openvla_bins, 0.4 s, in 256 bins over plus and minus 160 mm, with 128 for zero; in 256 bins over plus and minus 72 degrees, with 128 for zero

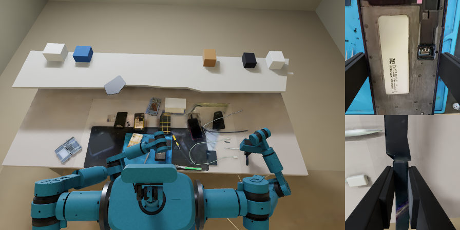R 496 253 1338, -3 53 85, 99 14 -6, 12. L -77 224 1329, -2 41 91, 100 6 -1, 70. Camera 1299, 3 -53 -85

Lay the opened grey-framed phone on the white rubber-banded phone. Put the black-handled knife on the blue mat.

121 126 123 128 128 128 0 120 124 126 127 129 129 102
